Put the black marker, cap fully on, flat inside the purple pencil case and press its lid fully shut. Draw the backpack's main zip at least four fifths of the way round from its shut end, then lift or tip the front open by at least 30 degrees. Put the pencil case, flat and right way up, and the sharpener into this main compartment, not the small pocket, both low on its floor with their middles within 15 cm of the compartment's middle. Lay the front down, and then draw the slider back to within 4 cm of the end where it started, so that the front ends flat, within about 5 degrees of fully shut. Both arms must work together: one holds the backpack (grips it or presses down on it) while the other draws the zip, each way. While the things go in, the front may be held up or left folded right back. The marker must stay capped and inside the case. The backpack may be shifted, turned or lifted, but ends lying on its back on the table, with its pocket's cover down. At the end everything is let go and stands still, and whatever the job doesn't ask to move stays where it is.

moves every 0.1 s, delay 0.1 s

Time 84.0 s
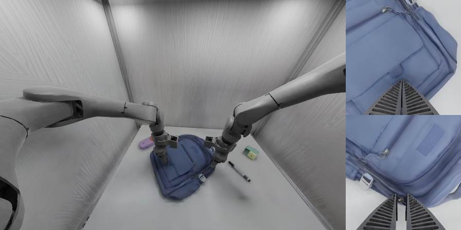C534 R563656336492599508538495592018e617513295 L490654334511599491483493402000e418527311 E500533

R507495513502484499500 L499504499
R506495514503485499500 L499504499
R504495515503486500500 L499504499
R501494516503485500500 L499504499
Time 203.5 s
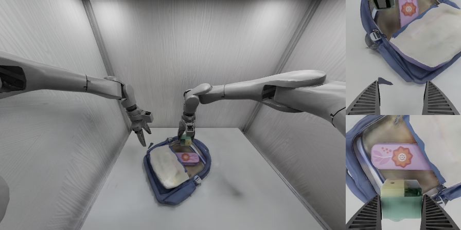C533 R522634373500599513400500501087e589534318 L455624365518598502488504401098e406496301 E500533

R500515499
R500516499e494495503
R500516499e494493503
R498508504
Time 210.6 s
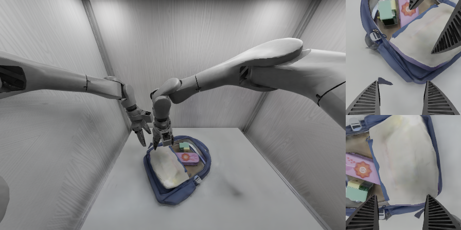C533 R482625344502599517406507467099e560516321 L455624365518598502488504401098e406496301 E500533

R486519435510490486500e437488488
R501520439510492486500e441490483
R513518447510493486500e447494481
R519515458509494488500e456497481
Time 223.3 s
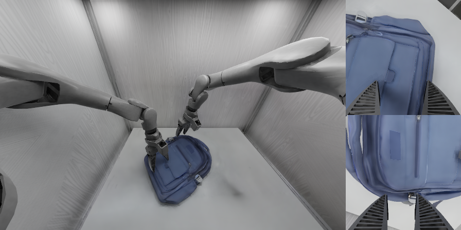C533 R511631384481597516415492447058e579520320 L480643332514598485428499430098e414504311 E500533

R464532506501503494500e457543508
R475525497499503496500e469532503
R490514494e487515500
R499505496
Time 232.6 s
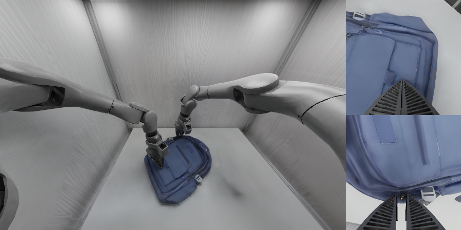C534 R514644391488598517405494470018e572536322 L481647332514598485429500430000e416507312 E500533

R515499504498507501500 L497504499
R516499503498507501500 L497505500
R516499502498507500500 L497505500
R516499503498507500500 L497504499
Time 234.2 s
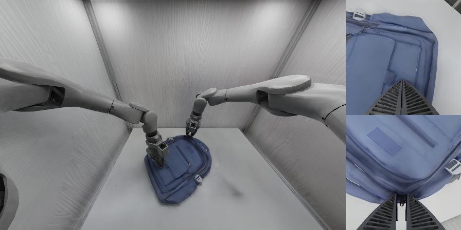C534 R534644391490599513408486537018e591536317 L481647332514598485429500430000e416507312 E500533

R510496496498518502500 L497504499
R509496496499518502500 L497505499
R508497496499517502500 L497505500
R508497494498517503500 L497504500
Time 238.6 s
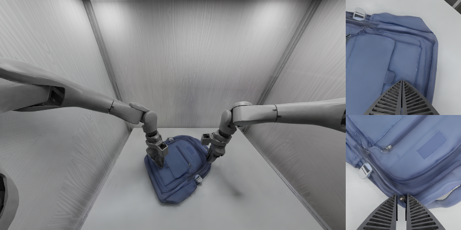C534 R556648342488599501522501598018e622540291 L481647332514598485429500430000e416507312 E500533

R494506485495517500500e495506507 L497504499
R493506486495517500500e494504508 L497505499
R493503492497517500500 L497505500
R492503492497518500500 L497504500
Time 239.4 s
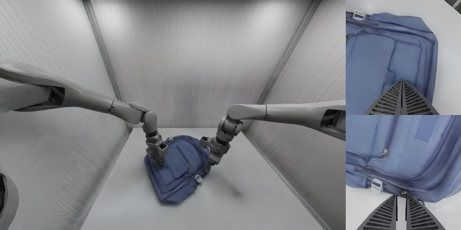C534 R551652330488599494567513574018e619544294 L481647332514598485429500430000e416507312 E500533

R483496507501511501500 L497504499
R481498503500509502500 L497505499
R481498503499509502500 L497505499
R481499503500506502500e496493508 L497504499
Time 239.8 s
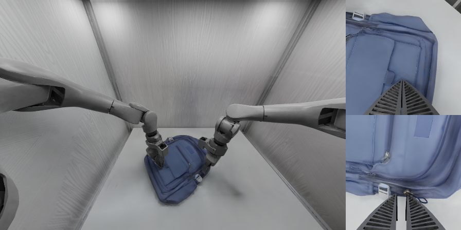C534 R546653328487599493576514564018e618543296 L481647333514598485429500430000e416507312 E500533

R481499504501503502500e496493508 L497504499
R481497505501501502500 L497505499
R480497504 L497505499
R481498503500501502500 L497504498
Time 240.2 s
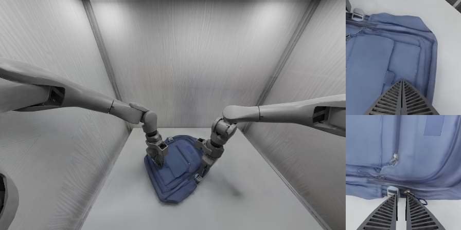C534 R542653326486599492576516563018e616542298 L481647333514598486429500430000e416507312 E500533

R482499502 L497504498
R483500502 L497505498
R484500502500502502500 L497505497
R486500502 L497504497
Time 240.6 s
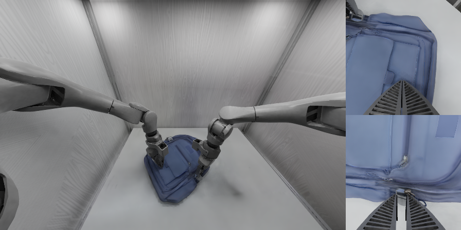C534 R537654324485598491576517562018e614542300 L480647333515598486429500430000e416507312 E500533

R489499503 L497504497
R490499503 L497505497
R489499502500501502500 L497505497
R488499501 L497504497
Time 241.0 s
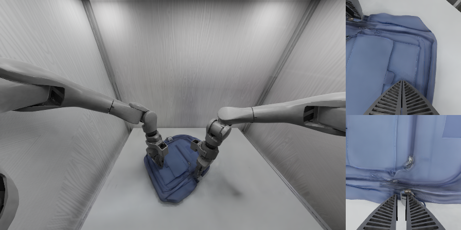C534 R535654323485598490576518562018e614542301 L480647333515598486429500430000e416507312 E500533

R489499501 L497504497
R490499502 L497505497
R490499502 L497505497
R490499502500501502500 L497504497
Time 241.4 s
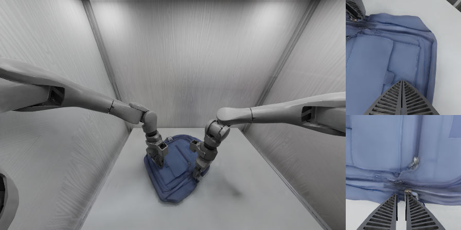C534 R533654322484598490576518562018e613543301 L480647333515598486429500430000e416507312 E500533

R490499502 L497504497
R491499502 L497505497
R492499503 L497505497
R492499503 L497504497
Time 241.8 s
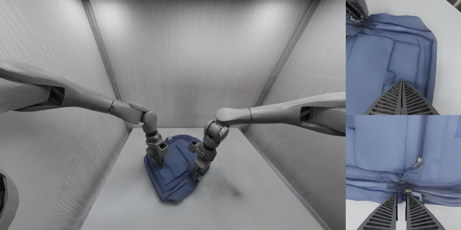C534 R531654321484598489576519562018e612543302 L480647333515598486429500430000e416507312 E500533

R492498503 L497504497
R492498503500501501500 L497505497
R493499503 L497505497
R494499504 L497504497
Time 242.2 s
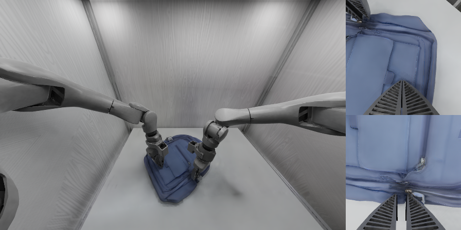C534 R530654320484598489576520562018e612543302 L480647333515598486429500430000e416507312 E500533

R494499504 L497504497
R493499503 L497505497
R493499503 L497505497
R493499503500501501500 L497504497
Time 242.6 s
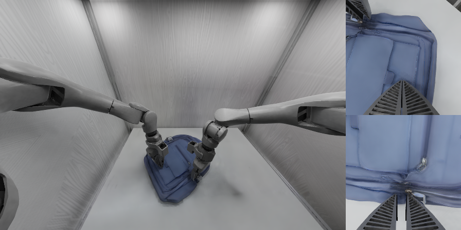C534 R530654320484598489576520562018e611543303 L480647333515598486429500430000e416507312 E500533

R492499503 L497504497
R493499503 L497505497
R494499503 L497505497
R494499504 L497504497
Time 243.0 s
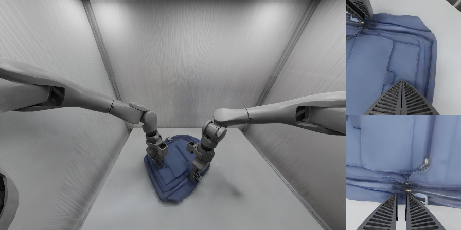C534 R529654320484598488576520562018e611543303 L480647333515598486429500430000e416507312 E500533

R495499504 L497504497
R495499504 L497504497
R495499504 L497505497
R495499504 L497505497
R495499504 L497504497
R495499504 L497504497
R495499504 L497505497
R498498501 L499501498
R500498499 L500498498
R501498499 L500497498
R501483500 L500484500
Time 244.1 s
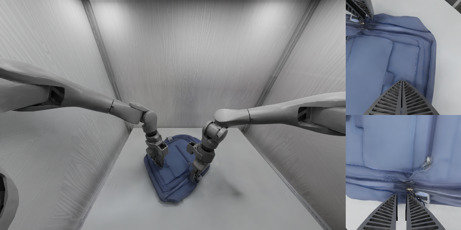C534 R529654318483598488576521562018e612542302 L480647332514598485429500430000e416506311 E500533

R500469502 L500470501
R500476504 L500478504
R500490505 L499492504
R499496503 L499499502
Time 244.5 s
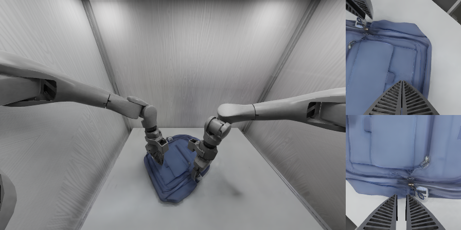C534 R529647318483598489576520561018e614539301 L481640332514598485428500430000e415502310 E500533

R499497502
R499497502
R499498502
R499499501
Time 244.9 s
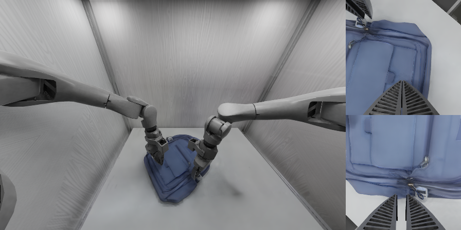C534 R529646318483598489576520561018e614539301 L481640332514598485428499430000e414502310 E500533

hold
R499489501499501501540 L500489501500500500540
R499478501499501501540 L500478501500500500540
R501465503501500500524 L500465501501500500540
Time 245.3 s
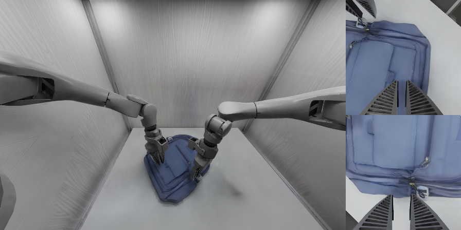C534 R529642317482598487577522560053e614536301 L480635332514598485428499430036e414500308 E500533

R501457503501499500506 L500456501501500500524
R500472504e501474502 L501471502501500500513
R500491505e499485502 L500491502
R499498504
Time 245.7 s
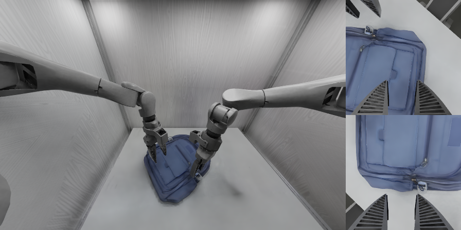C534 R529631317482598487576522561058e615529301 L480624332514598486428500430059e412494304 E500533

R499501503
R499501502
R499501503
hold
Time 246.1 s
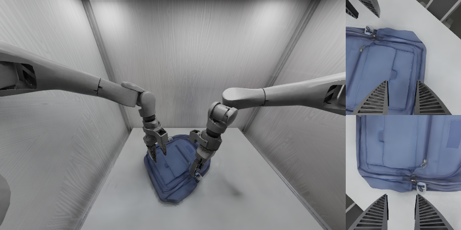C534 R529631318482598488576522561058e615528301 L481624332514598486428500430059e412494304 E500533

hold
hold
hold
hold
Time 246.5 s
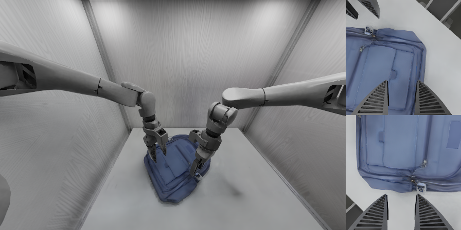C534 R529631318482598488576521561058e615528301 L480624332514598486428500430059e412494304 E500533

hold
hold
hold
hold
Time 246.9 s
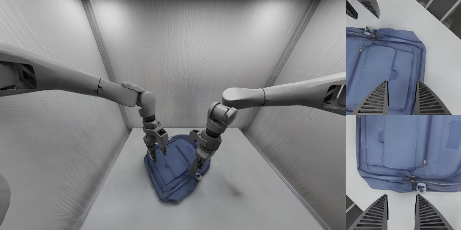C534 R529631318482598488576521561058e615528301 L480624332514598486428500430059e412494304 E500533

hold
hold
hold
hold
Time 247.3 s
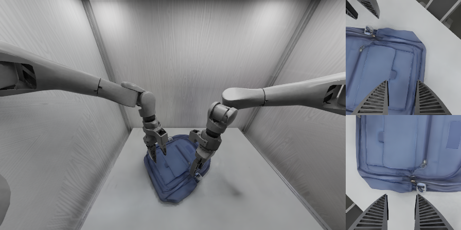C534 R529631318482598488576521561058e615528301 L480624332514598486428500430059e412494304 E500533

done
